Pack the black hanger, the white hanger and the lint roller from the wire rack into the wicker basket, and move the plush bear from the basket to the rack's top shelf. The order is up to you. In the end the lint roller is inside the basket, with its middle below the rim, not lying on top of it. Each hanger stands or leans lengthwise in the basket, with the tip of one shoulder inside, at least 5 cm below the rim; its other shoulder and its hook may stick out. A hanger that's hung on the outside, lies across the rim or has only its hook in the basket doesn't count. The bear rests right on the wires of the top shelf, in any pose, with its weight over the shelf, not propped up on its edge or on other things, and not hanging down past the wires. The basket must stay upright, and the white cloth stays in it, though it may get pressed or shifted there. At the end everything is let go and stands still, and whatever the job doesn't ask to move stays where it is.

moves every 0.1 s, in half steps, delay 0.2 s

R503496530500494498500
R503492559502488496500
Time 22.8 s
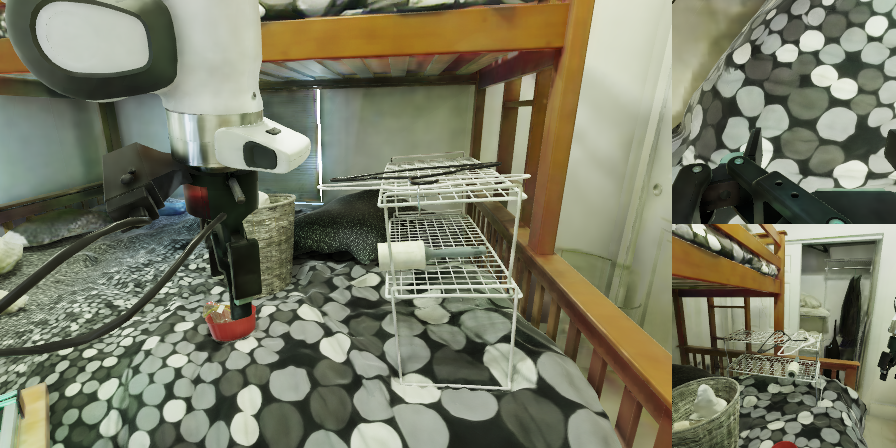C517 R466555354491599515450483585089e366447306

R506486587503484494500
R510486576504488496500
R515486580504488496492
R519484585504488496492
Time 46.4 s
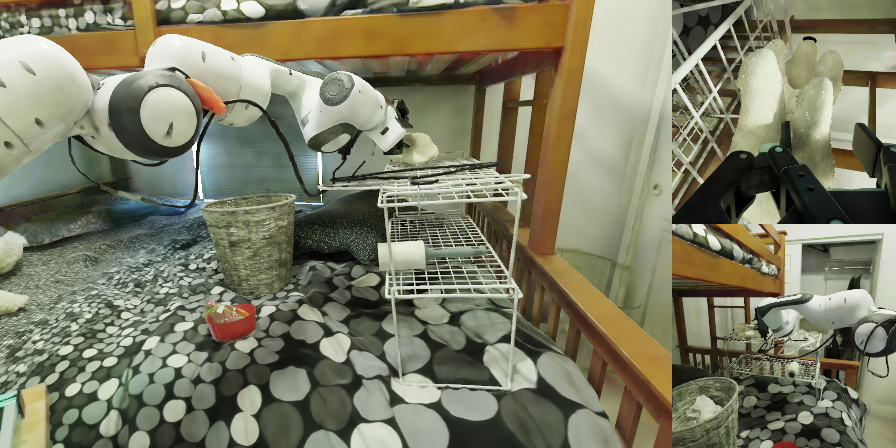C517 R547518507554531578518405526050e430501383

hold
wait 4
R485492474490500501500
R467484450480500502500
R457478437473500503500
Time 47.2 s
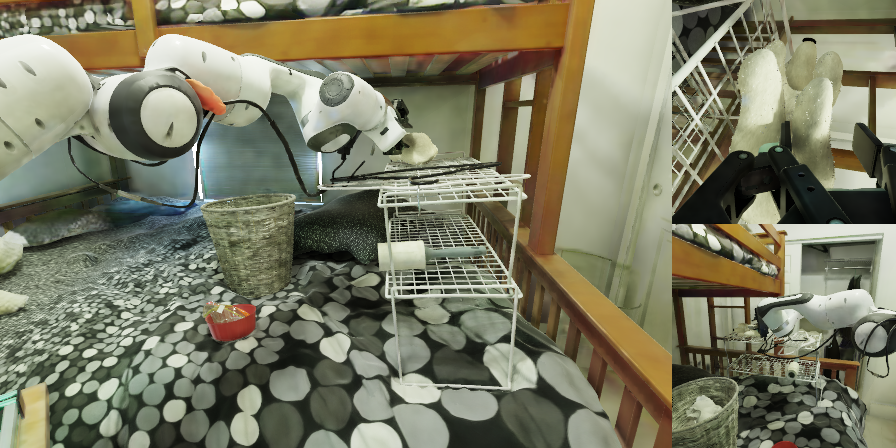C517 R547518507554531578518405525050e430500383

R442472421465498506500
R432476410461498510500
R430488406460498514500
R425500401456496515500
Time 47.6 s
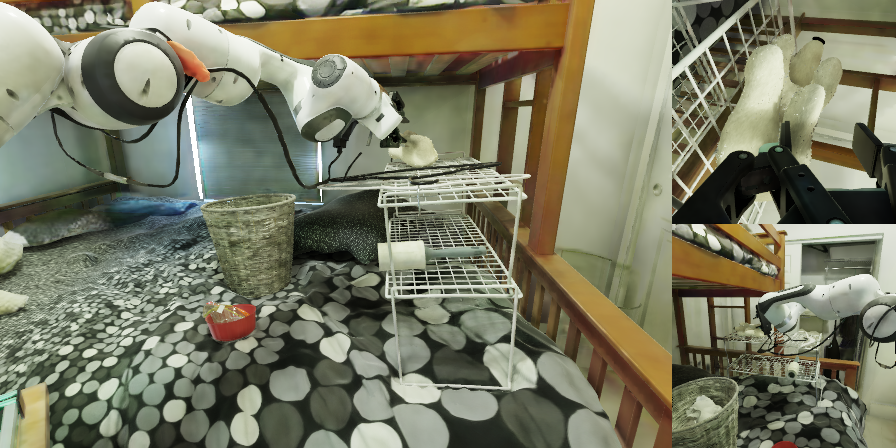C517 R543513502555538575515408535050e426489380

R417510400450492515500
R412518406446490514500
R411520412446486514500
R412520420446486512500
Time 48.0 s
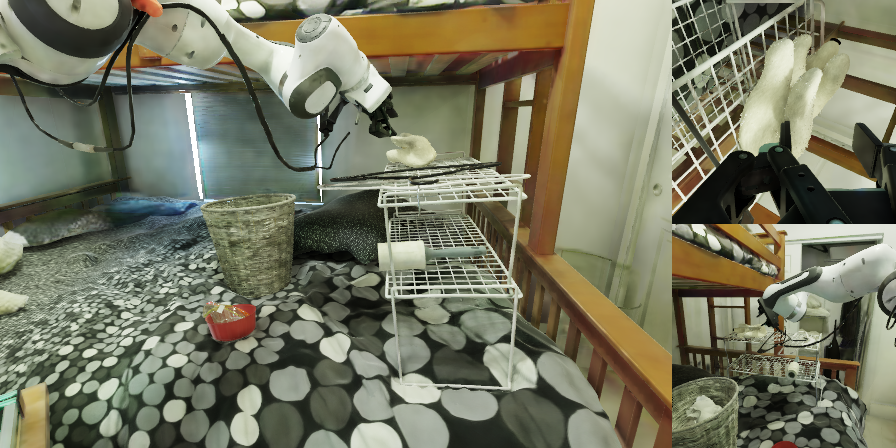C517 R534510493551554567513418556050e416474375

R414518424447484510500
R417518430447486508500
R421516437447488506500
R425518447447492502500
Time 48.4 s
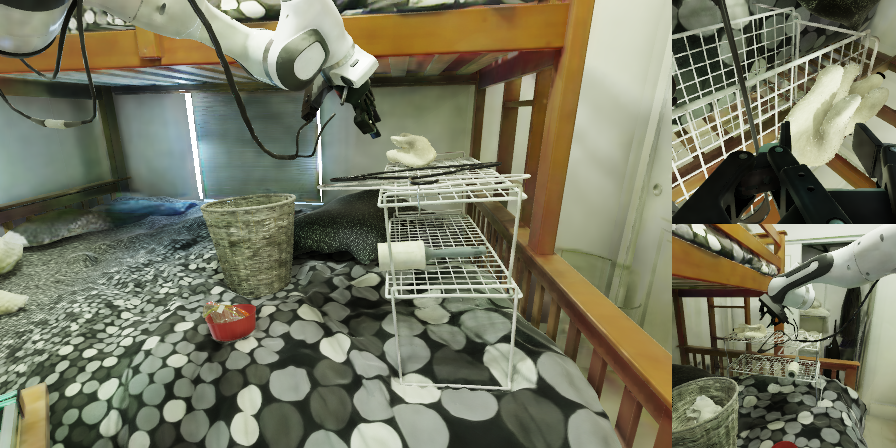C517 R523512484545571554507437577050e408465370

R430520456446494500500
R440526475448502496493
R455526493455508493493
R473518503463510490494
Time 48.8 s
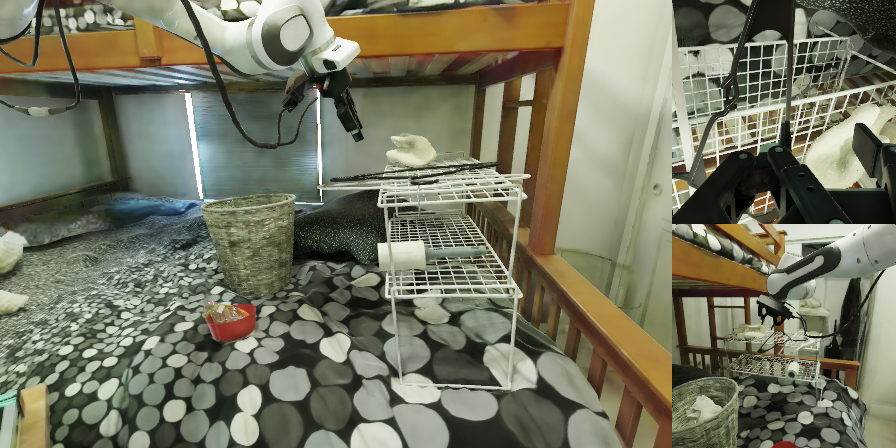C517 R512515479542583536500461592049e403462368

R492514513471512489493
R504512515475514487493
R511508513479514488495
R511504513483514490500
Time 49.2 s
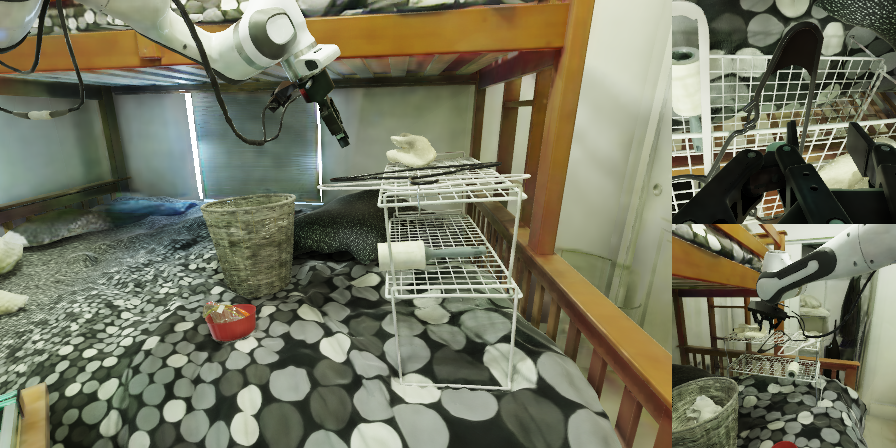C517 R505519480545587521499477597038e400464372

R507502513485514490500
R505498511485514490500
R505498511485512490500
R503496508487512490500
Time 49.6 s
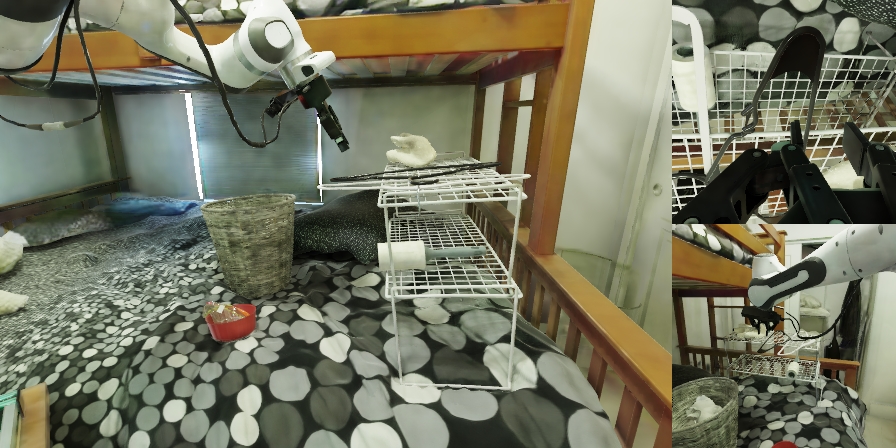C517 R504522482549586513501485599036e400468377

R506492505491510493500
R506490501493510493500
R506488497494508495500
R505486494496508496500
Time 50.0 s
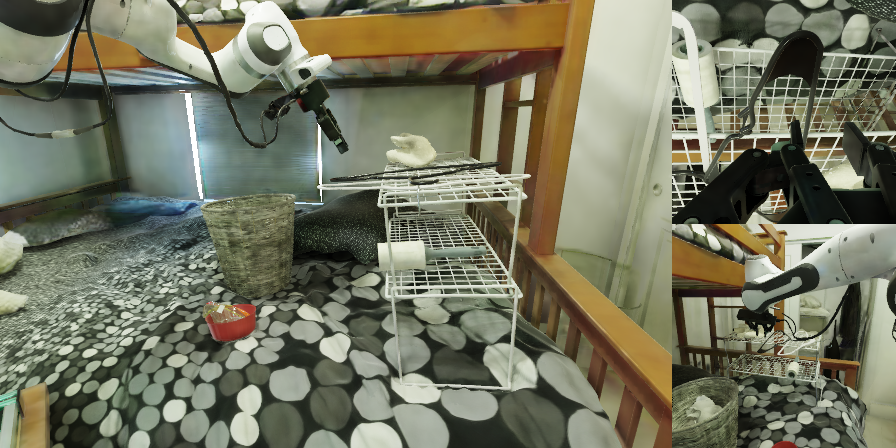C517 R504523484551586508502489599036e400472381

R505488494496508498500
R502490496496506498500
R500494500
hold
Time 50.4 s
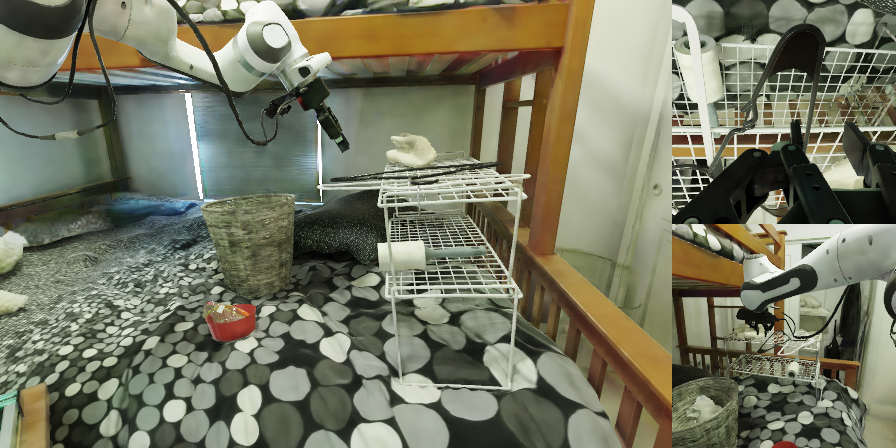C517 R505522483552585506504490599036e401473381

hold
hold
hold
hold
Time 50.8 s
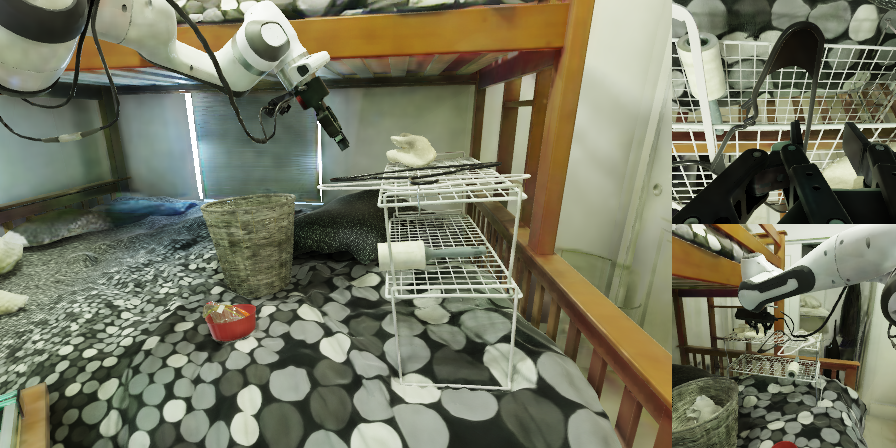C517 R505521484553585504505491599036e400474383

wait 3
R509528505500502500500
R523554511
R528568515498502500500
R538578518
R540572523
R539562527
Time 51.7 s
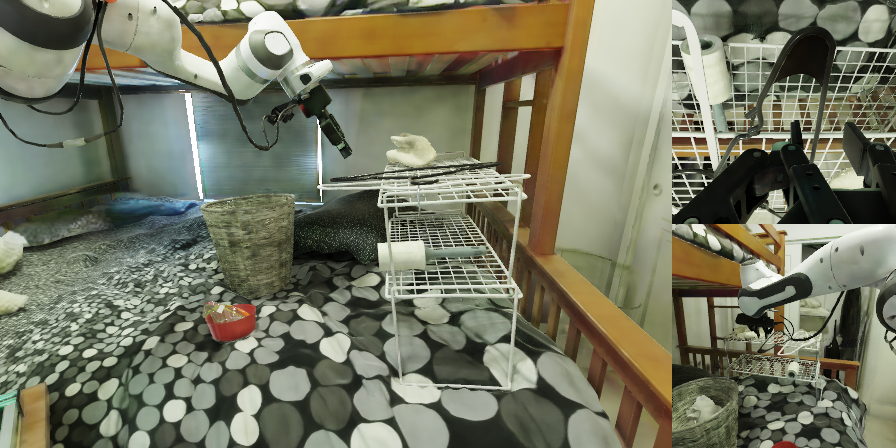C517 R507527483553585501507494600036e401476384

R529542525506498501500
R525532525508498501500
R521526525508498501500
R519524524508498501500
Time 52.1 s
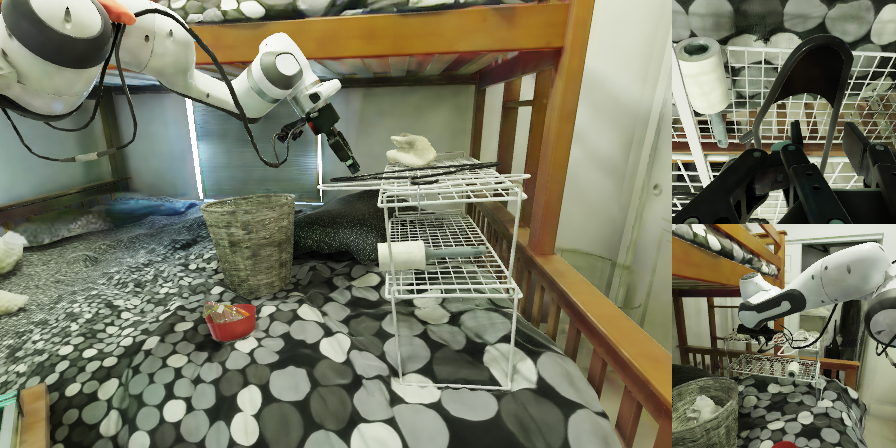C517 R512536483554584499508496600036e404482387

R518524522508496501500
R518524522508496501500
R518522520508496501500
R516522520508496501500
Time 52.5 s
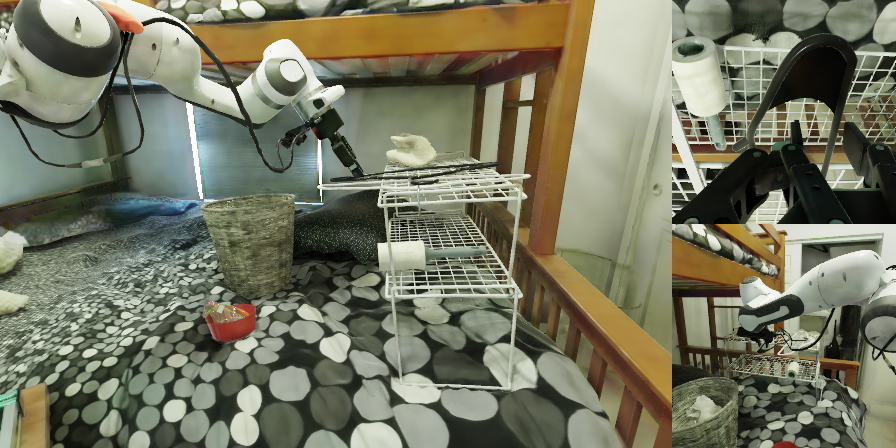C517 R514539483554584498508496600036e406484388

R516522520510496501500
R512516521510496503500
R508512519508496503500
R506508519508496503500
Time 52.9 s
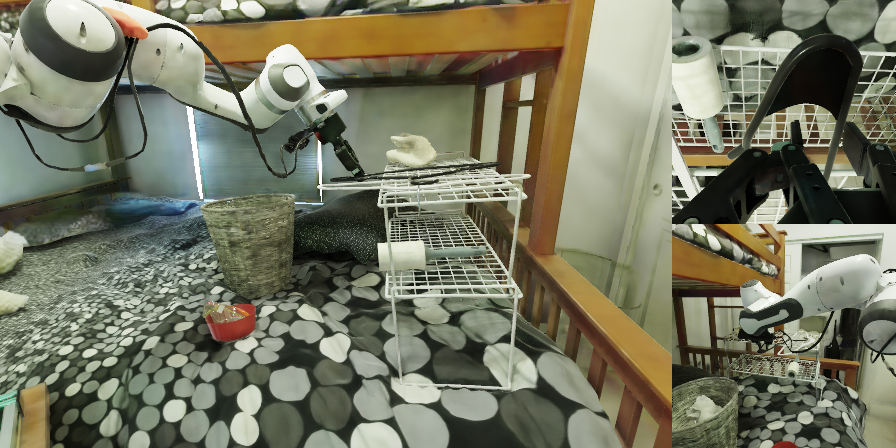C517 R515542484554584499508496600036e407485389

R506506519508496503500
R504506519508496503500
R504506517508496503500
R506506515506496501500
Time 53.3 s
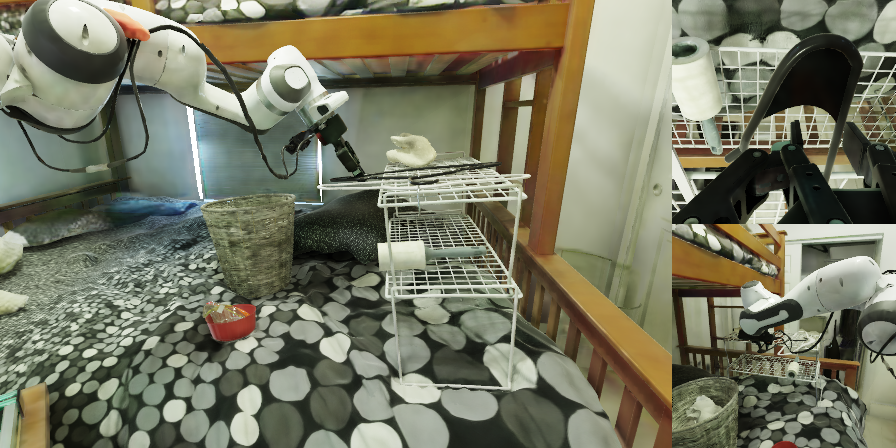C517 R516542484554584499508495600036e407486389

R505504509
R501502506
R500500502
hold
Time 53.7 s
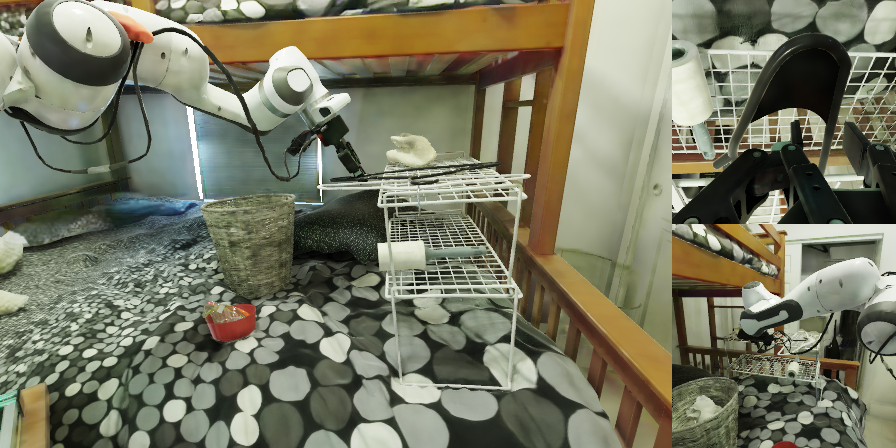C517 R517543486554584502508492599036e408486389

hold
hold
hold
R498500498498500500464
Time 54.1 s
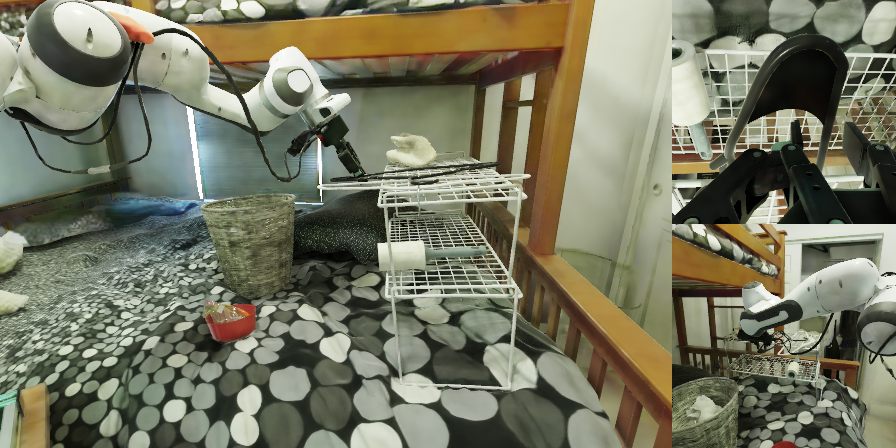C517 R517543486554584503507492599036e408487389

R498500498500500500464
R498500498500502500468
R498500498500502500477
R498500498500502500487
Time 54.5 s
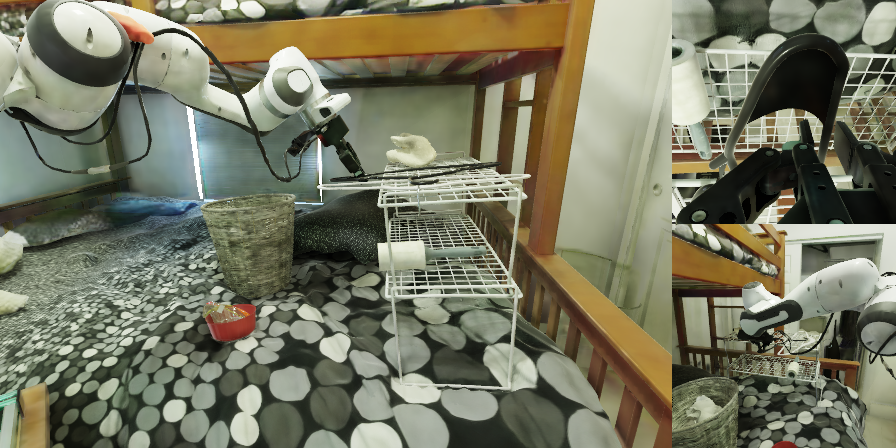C517 R517543486554584503506492600018e408487389

R498500498500502500492
R498500498500502500492
R498500498500502500492
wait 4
R494456497
R489414495
R477376491502500504492
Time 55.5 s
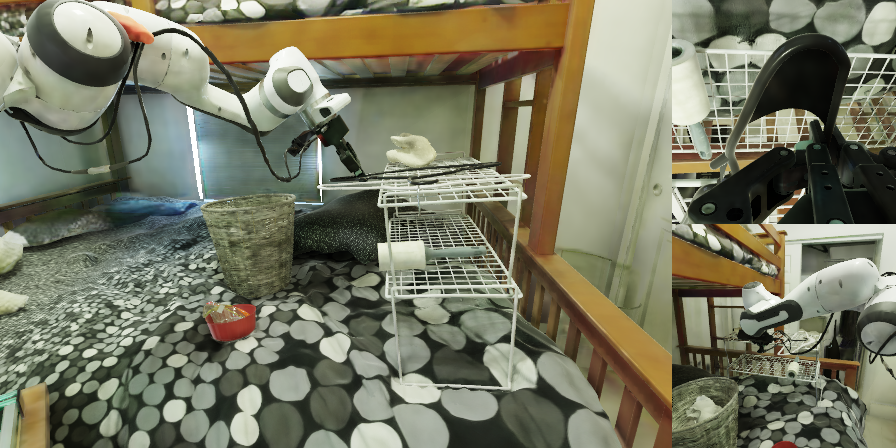C517 R517543486554584503506492600008e408486388

R467352486501500506492
R446354478508498517492
R429364472515494528492
R411382466520490538492
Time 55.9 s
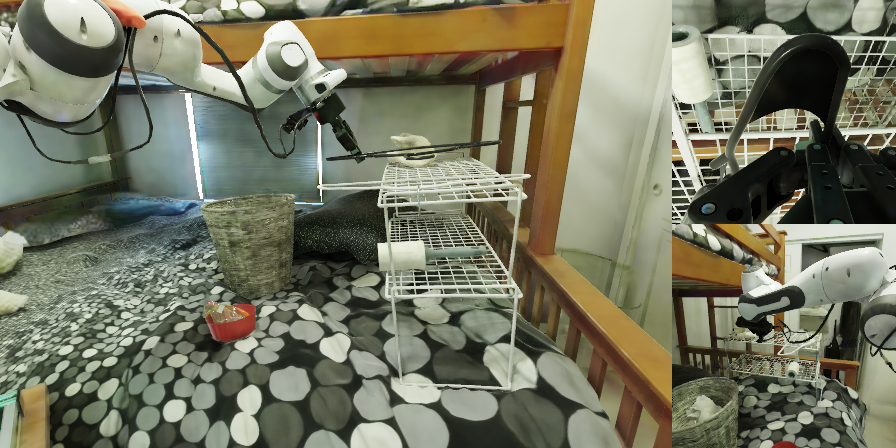C517 R514527486553585504508490599008e408483386

R398394462525488545492
R390406457527488547492
R387412453529488550492
R383414453529486550492
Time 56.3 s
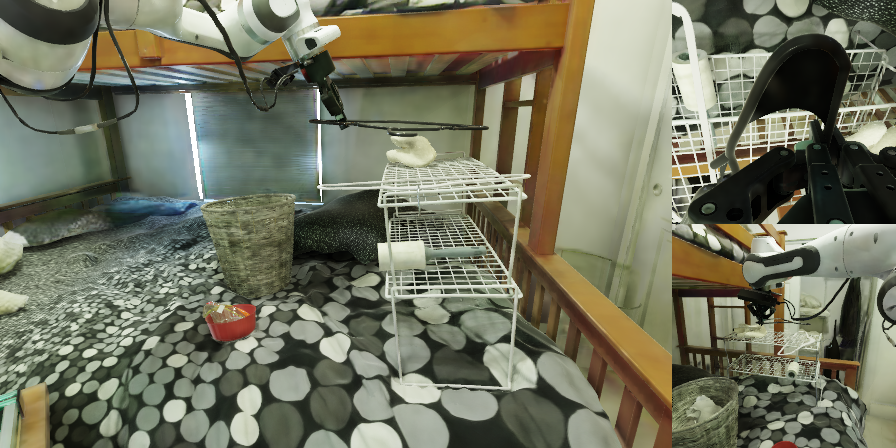C517 R503507484539591516509479597008e406472379

R381416452529486550492
R383416453529486550492
R383418453529486550492
R388422457531490548492
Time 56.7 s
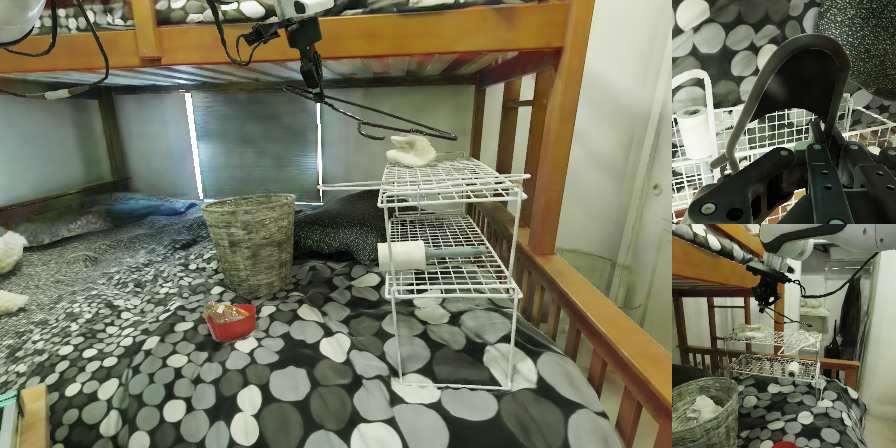C517 R488493479517593532512466593008e404461368

R392426460531492548492
R395434464529496548492
R399440469529498548492
R404450475527502547492
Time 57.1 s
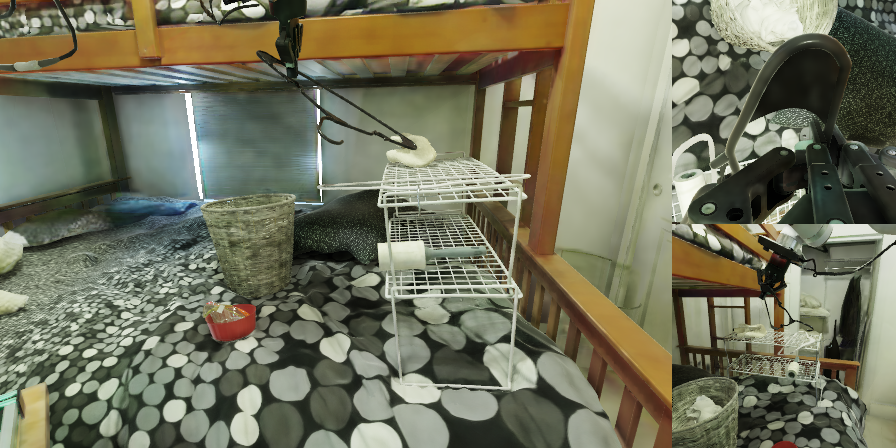C517 R473479476494588548519454587008e402454357

R410458480525506549492
R417466485525512549492
R425472490522516551492
R434482497523520549492
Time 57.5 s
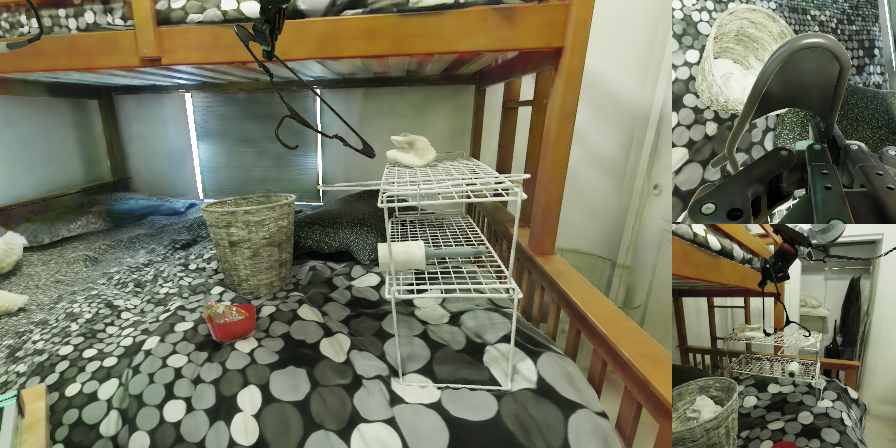C517 R461470474474576560531448579008e400450348

R439488503523522549492
R447498508521524549492
R451502509519526548492
R453506509519528548492
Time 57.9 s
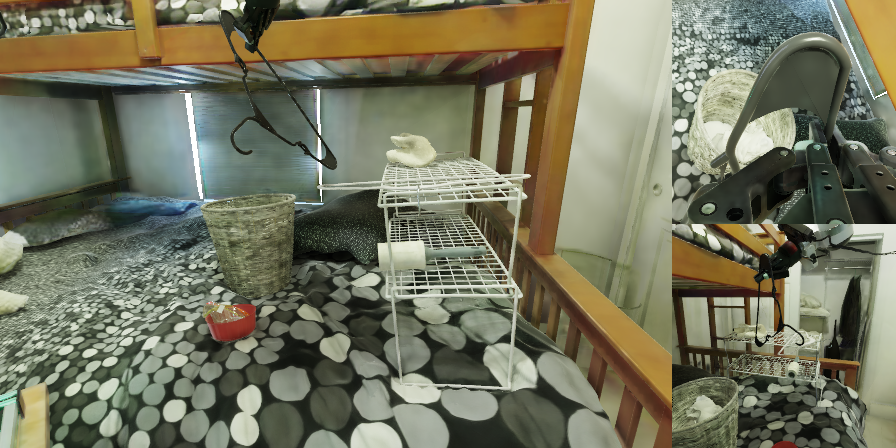C517 R452466476462560571549448570008e397447341

R453506509517528548492
R451506509517528548492
R451504509517526548492
R453504509517526548492
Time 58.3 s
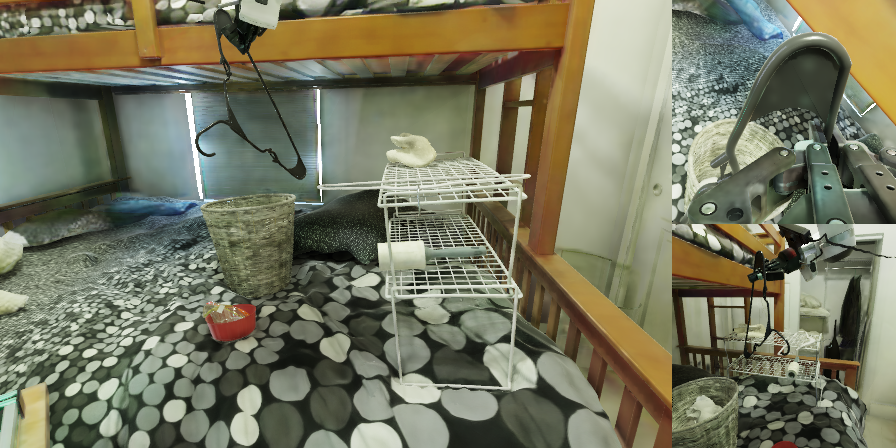C517 R446466479459542581569456558008e395446336

R453504507517526548492
R457504505515526546492
R460506501512524540492
R466506500510520533492
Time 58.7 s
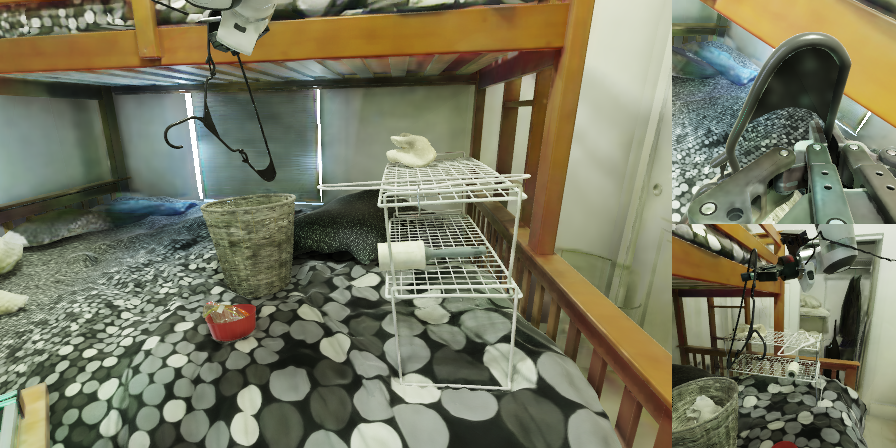C517 R441466483461523589584470544008e392445332

R475504493506512521492
R479504492506510515492
R483502494506512515492
R480502498506512515492
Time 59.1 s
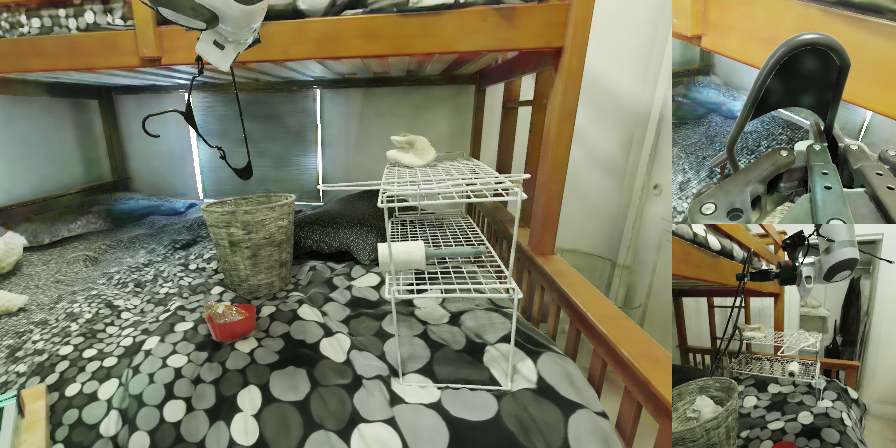C517 R437466485466512593592483536008e391444329

R476504499506512515492
R478504500507510513492
R482504496503508508492
R489504493502506502492
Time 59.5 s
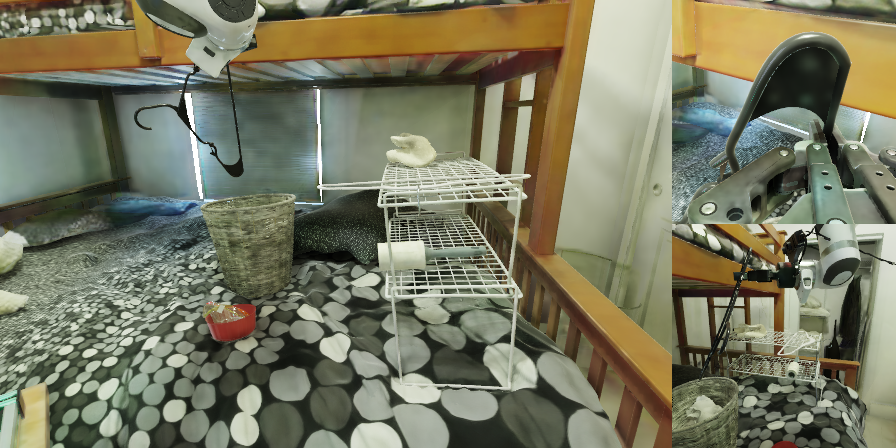C517 R435466486469505595595491531008e390444328

R493504489
R493502489
R493502489
R493502491
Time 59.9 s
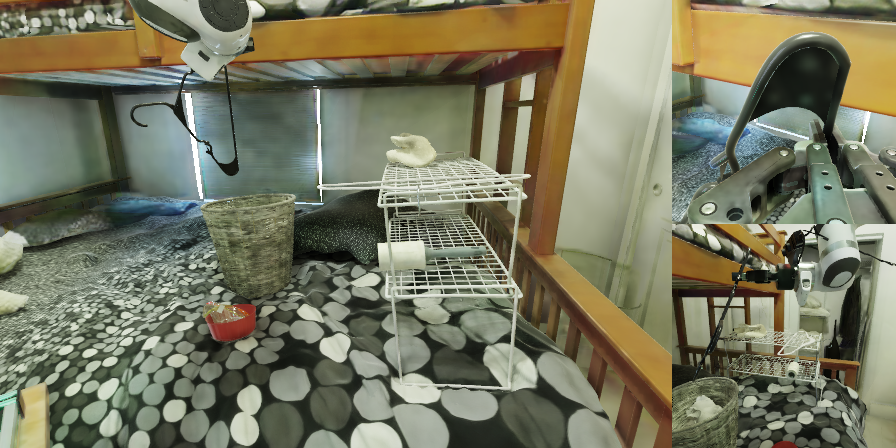C517 R434466487471503596595494529008e390444328

R493502491
R493502493
R496502496
hold
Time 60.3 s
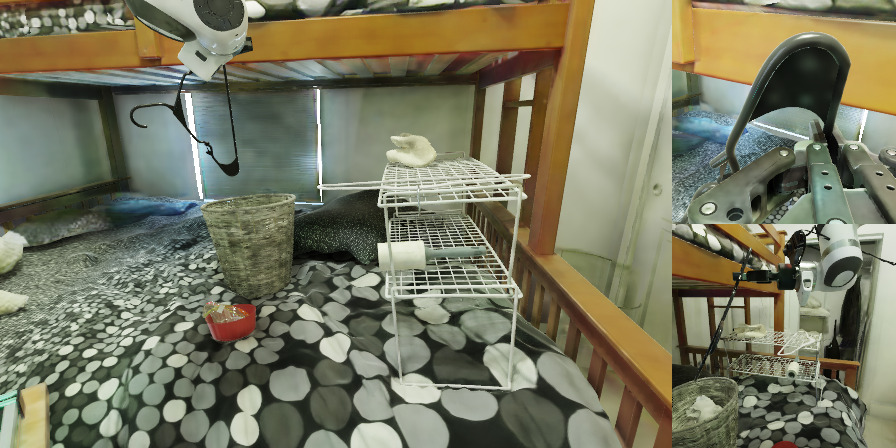C517 R433466486472503596596493528008e389444326

hold
hold
hold
R502500504
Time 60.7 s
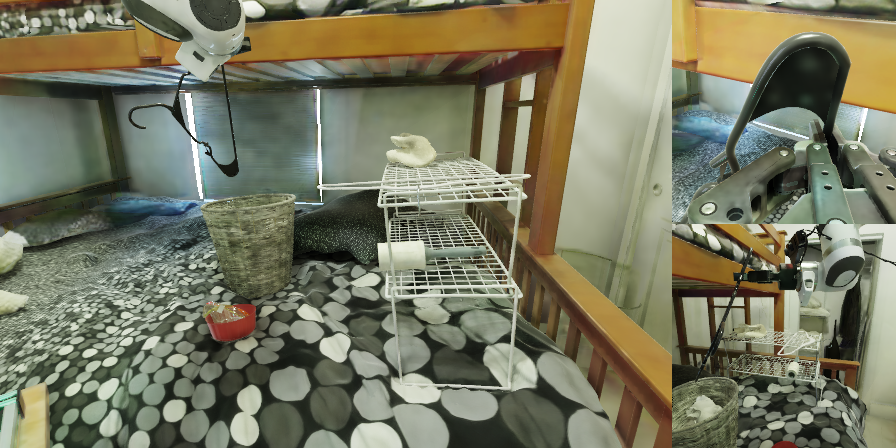C517 R433467485472503596596493528008e389444325

R502500504
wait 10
R502496502
R502496502
R502496502
hold
hold
hold
hold
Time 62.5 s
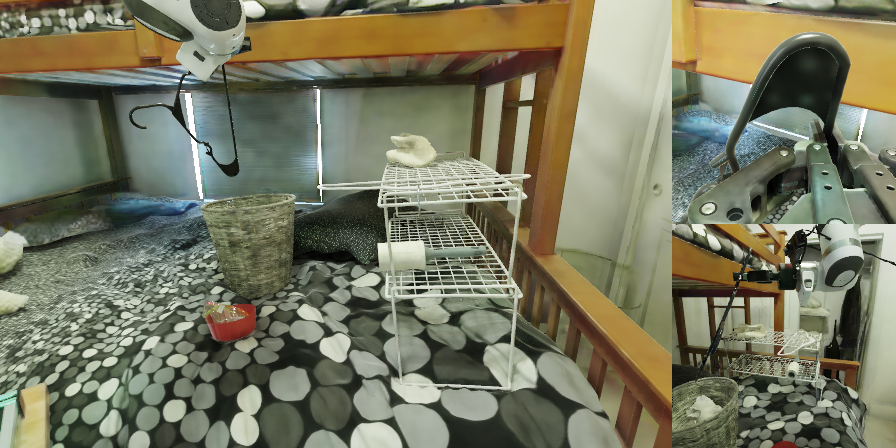C517 R433466486472503596596493528008e389444326

hold
R511524513495504506492
R519548528489510511492
R529570544484514516492
R522562541484512514492
R523562545484512516492
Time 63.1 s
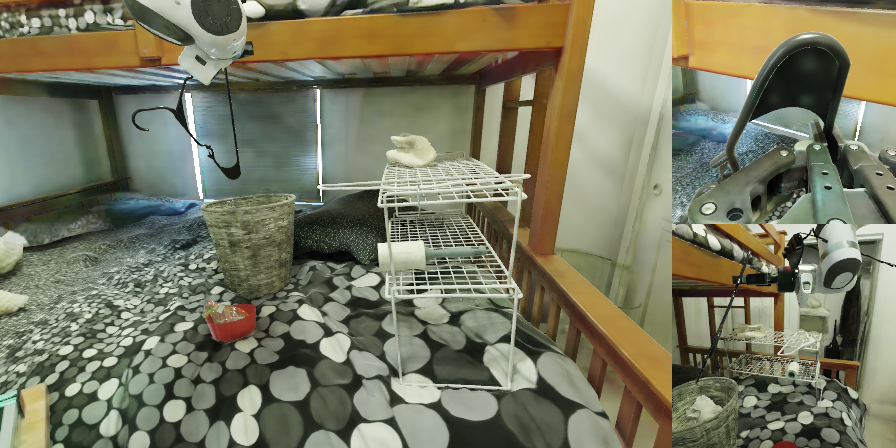C517 R435470487475505597597495525008e390444328

R527562547484514518492
R533568550482518520492
R526552541486514519492
R525556543484514518492
